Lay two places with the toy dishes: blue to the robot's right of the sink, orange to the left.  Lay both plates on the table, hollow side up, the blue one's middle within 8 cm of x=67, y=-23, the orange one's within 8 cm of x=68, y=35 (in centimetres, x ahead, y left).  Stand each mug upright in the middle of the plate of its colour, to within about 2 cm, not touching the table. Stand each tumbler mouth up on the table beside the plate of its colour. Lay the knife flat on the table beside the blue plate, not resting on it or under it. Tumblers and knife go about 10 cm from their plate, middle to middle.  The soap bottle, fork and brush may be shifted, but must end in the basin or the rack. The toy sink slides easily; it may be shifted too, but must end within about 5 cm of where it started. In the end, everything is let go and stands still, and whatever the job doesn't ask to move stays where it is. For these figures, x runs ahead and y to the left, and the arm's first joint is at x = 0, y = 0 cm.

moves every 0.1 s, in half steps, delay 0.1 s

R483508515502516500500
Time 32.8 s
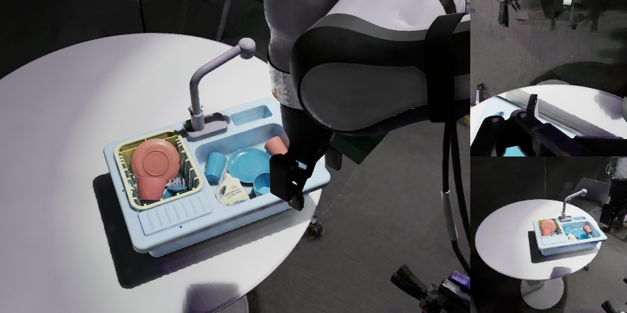C548 R523624349515598491433503426083e606521291

R464516528504532501500
R447522543504546501500
R435524553504552501500
R426524558504556503500
R424524559504558503500
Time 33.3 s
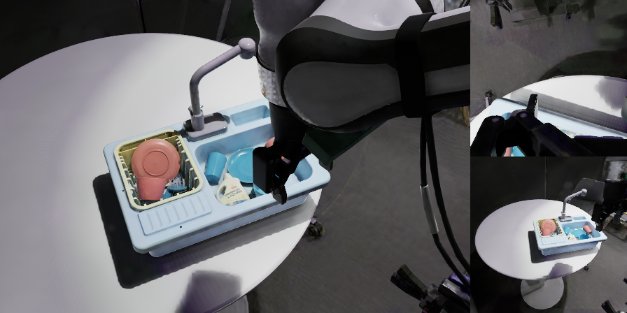C548 R518627353513599491420505440083e601522295

R422524559504558503500
R422524557504558503500
R422522557504558503500
R422522557504560503500
R422522559504560503500
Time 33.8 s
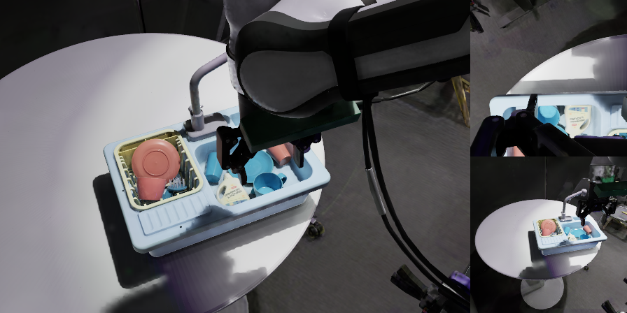C548 R507632362509599491404506471083e592524303

R424522559502560502500
R424524559502558502500
R424524561504558503500
R422524561504558503500
R422524559504558503500
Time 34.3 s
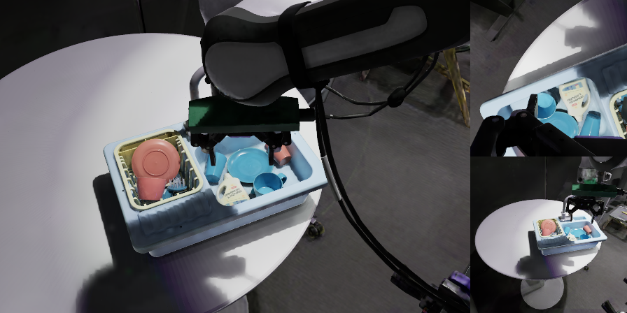C548 R496637372505599491400506506083e583529311

R420524557503558505500
R420524557504558503500
R420524557504558503500
R420524557506558503500
R420524559506558503491
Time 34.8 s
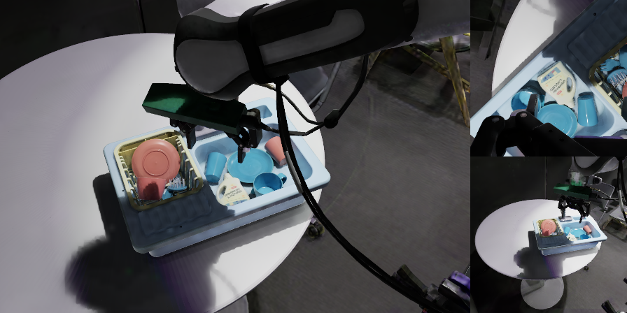C548 R485641381501600493408504539083e575535317

R420524559506558503491
R420524559504558503483
R420524559504560503490
R420524559504560503482
R422524559506558503491
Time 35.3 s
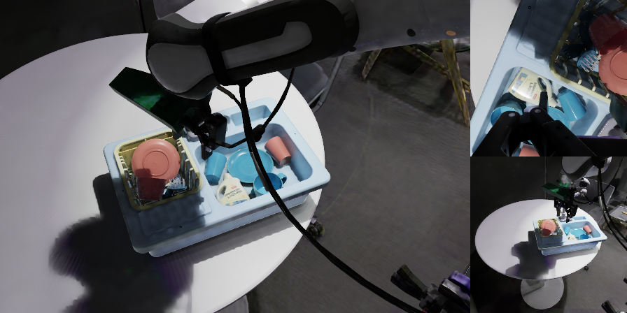C548 R474646389498600497427501569064e566543322

R422524559506558503482
R422524557504558501491
R425524555504554501482
R433524553502548500491
R445520543502538500492
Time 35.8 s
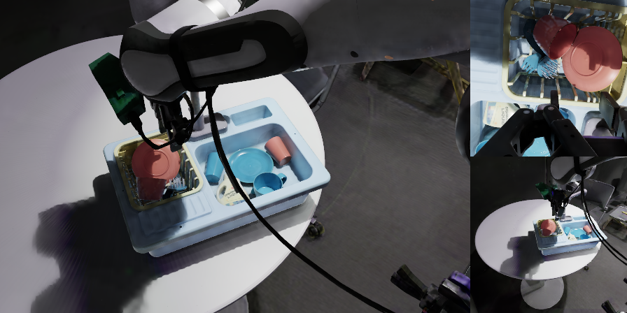C548 R462651399496600502454497589040e558553327

R457520537500526500500
R468518531498518500500
R475516524498512500500
R480512521498508500500
R483510517498506500500
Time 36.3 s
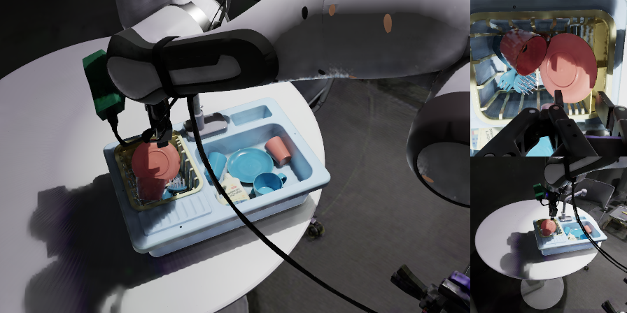C548 R457656404496600504466495594036e553562330

R485508516498506500500
R487508516496506499500
R487508516496506499500
R489506514496506499500
R492502511498506500500
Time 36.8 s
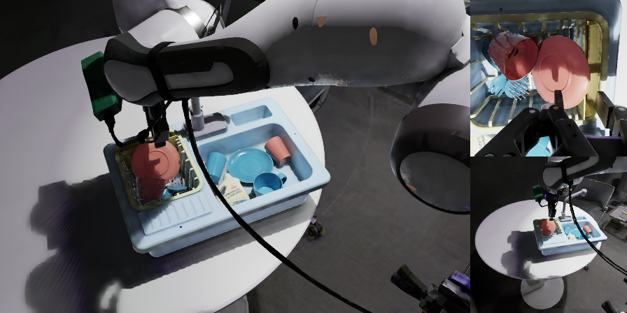C548 R455658407496600504467495594036e551566331

R493498507
R495496503
R496494501
R496494501
R496496501
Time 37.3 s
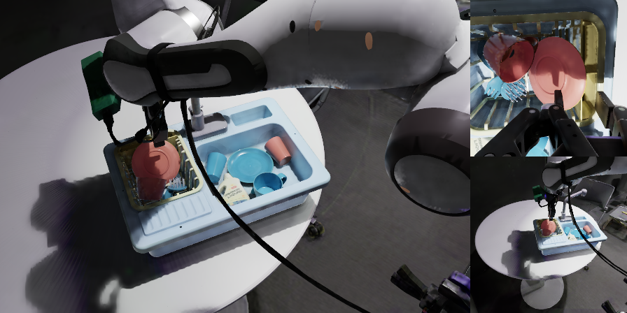C548 R455659408496600504468495595036e551567332

R498498502
hold
hold
hold
hold
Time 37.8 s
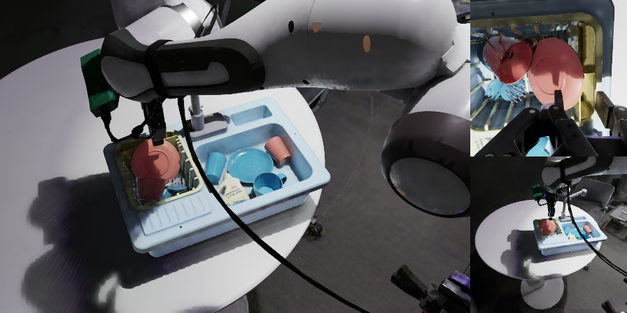C548 R454658408496600503469496595036e550569332

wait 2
R497502495
R493504495
R495514495
R497522495498500498500
R500528498
R500528500
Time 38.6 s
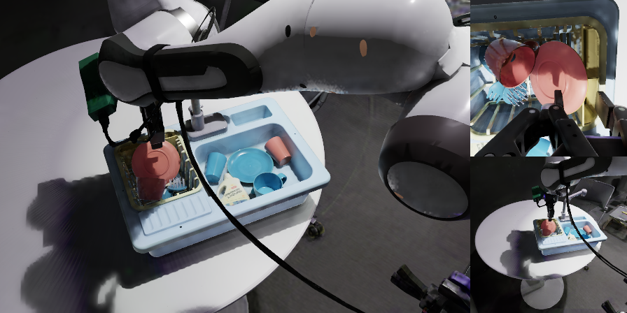C548 R454660407497600503469497595036e550570332

R500526502498500498500
R498522502
R498520502
R500520502498500500500
R500516502
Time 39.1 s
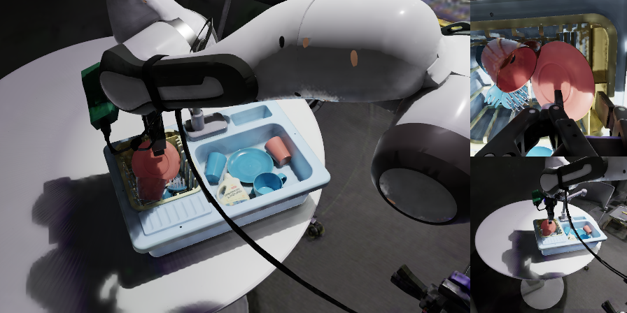C548 R454665406498600502469498595036e549572333

R497510504
R497504504
hold
hold
hold
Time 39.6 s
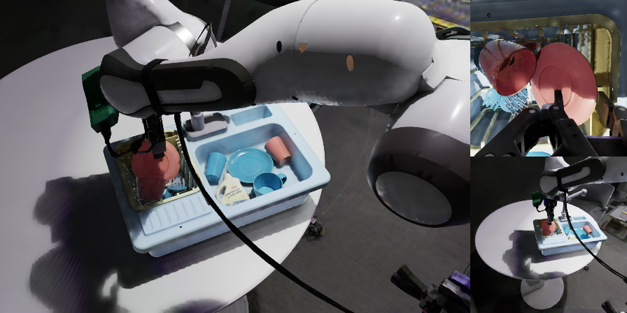C548 R454666406499600501469498595036e548574333

hold
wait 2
R503502496
R504502491
R507494485500498500492
R508488481500498500492
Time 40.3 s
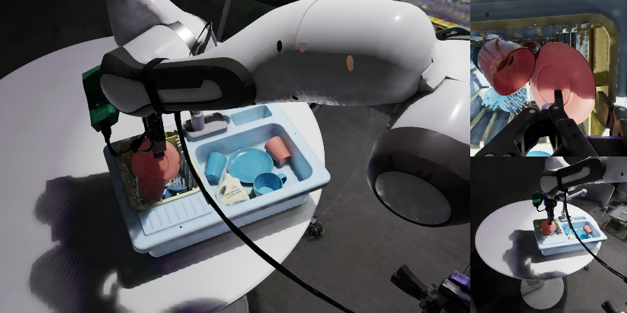C548 R454666407498600501469498595035e548574333

R511476476500498500465
R514466470500498500471
R515472472498500500473
R519484473498500498476
R518496477498500498479
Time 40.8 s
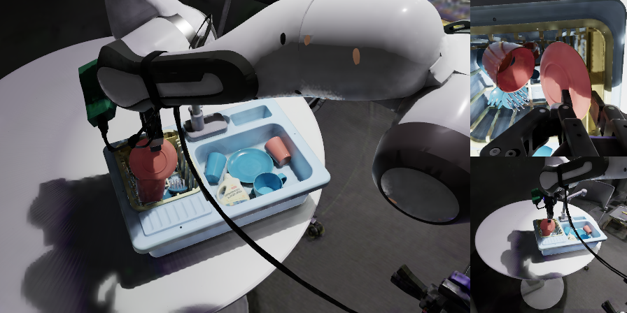C548 R453662406498600501469498595019e549571333

R517504483500500498482
R517506485500500498483
R515506486500500498484
R514508488500500498484
R514510492
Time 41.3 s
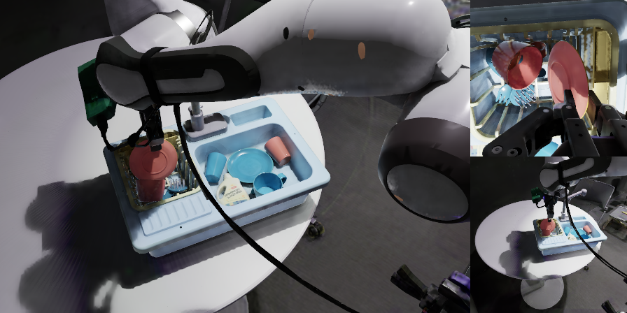C548 R454660404498600500469499595014e549569332

R511512496
R510514500
R508514499
R508514499
R508514499
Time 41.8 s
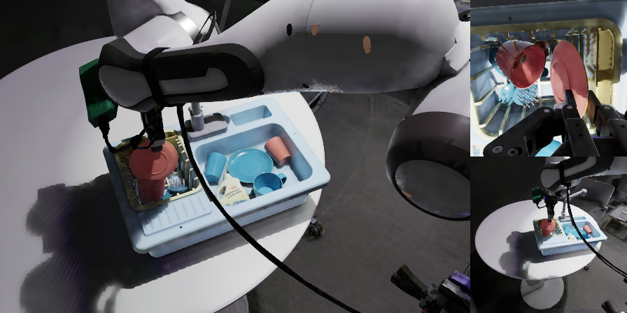C548 R455660403497600501469498595013e550567331

R508514501
R508514501
R508514501
R512506488
R519496475
R524494460
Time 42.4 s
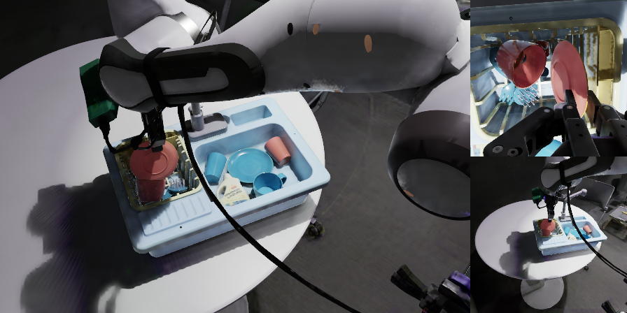C548 R455660403497600501469498595013e551565330

R527492450
R530492447501500496488
R530490447501500496490
R523466462502498498491
R518442477504498501493
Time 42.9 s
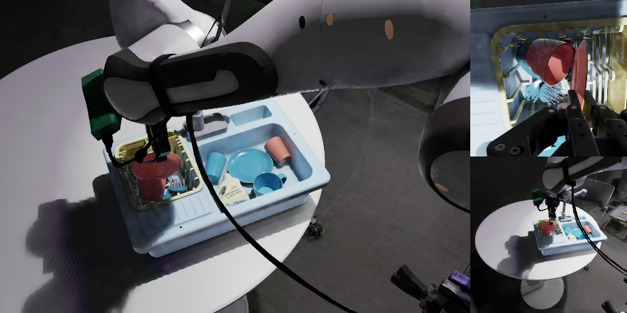C548 R459659394498600500469500595006e553557325

R508410487509488506495
R502390488514480511500
R477408471520472514500
R453434455521464516500
R448464452518466513498
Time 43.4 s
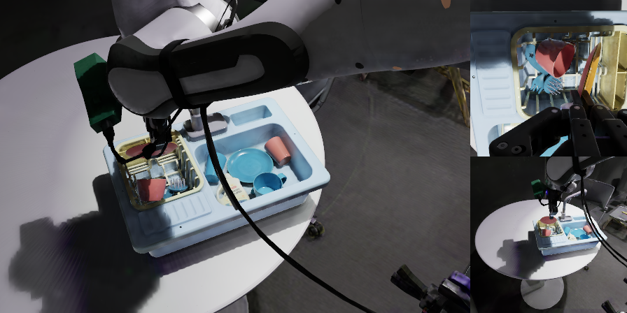C548 R458646390492599507463491592002e558548320

R438486448516466513498
R432496451518466513498
R431498455518468513498
R433500445520466514498
R436502437520464514498
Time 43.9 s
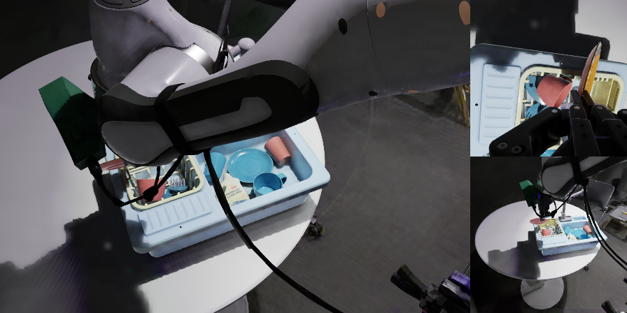C548 R446645380481597516449476583002e559545314

R447500444518468511498
R459504437518466513498
R466506433520466514498
R475506436518468511498
R486512430518468511498
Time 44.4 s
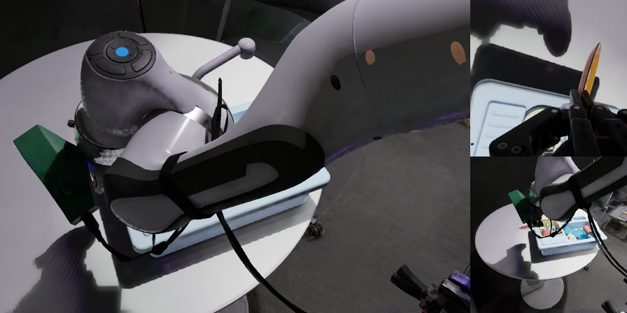C548 R437649367468592522438462569002e558544309

R495514426518468511498
R500512433518470511498
R511516431518472511498
R519516432520472512498
R523518431520474512498
